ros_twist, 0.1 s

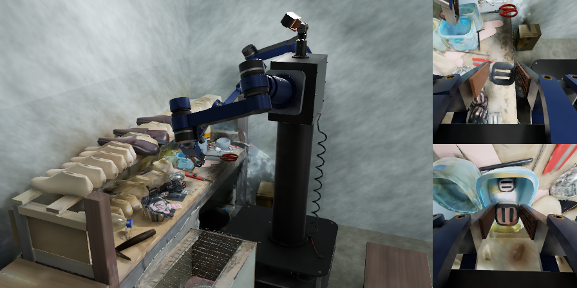R 587 -221 112, 50 2 -86, -6 100 -1, 39. L 443 -42 134, 0 -67 -74, -100 0 0, 43. Camera -350 1651 911, 36 -87 -34, -93 -38 0

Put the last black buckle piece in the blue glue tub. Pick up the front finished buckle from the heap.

right_twist: {linear: {x: 0.037, y: 0.016, z: -0.128}, angular: {x: 0.00, y: 0.00, z: 0.00}}
right_gripper: {position: 0.034}
left_twist: {linear: {x: -0.016, y: -0.009, z: 0.004}, angular: {x: 0.02, y: 0.01, z: 0.00}}
left_gripper: {position: 0.039}
